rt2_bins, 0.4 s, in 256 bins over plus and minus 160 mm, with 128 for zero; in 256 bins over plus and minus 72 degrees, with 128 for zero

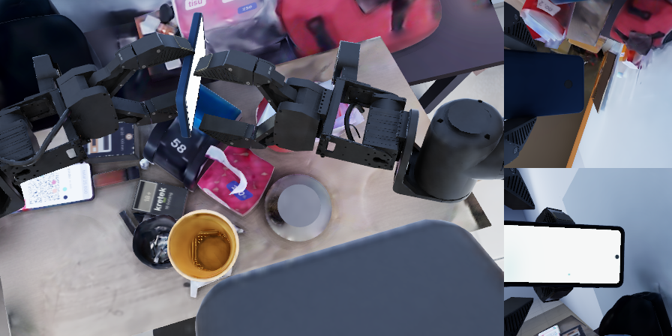R 386 40 246, 50 87 -6, -32 12 -94, 103. L 427 27 228, 13 -98 -18, 34 -12 93, 81. Camera 126 32 862, 22 -7 -97, -28 -96 0

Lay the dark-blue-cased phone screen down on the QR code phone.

0 111 99 131 128 128 128 15 119 161 122 133 118 120 93
